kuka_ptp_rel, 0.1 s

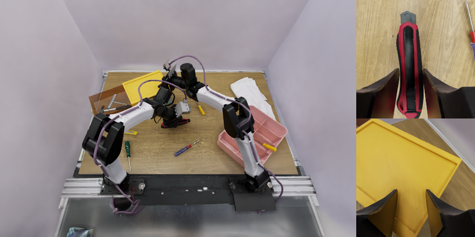R joints 34 136 110 12 -27 -8, 515 129 163, 46 86 -22, 88 -47 2, 43. L joints -31 101 67 -28 29 41, 311 53 75, 12 -62 -77, -98 -19 0, 35. Camera -111 44 854, 50 -1 -87, -1 -100 0

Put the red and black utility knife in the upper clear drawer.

R: GRIP(44.0)
L: PTP_REL {A1 0.25, A2 -1.72, A3 -1.55, A4 1.41, A5 -0.96, A6 -2.58}
L: GRIP(0.3)
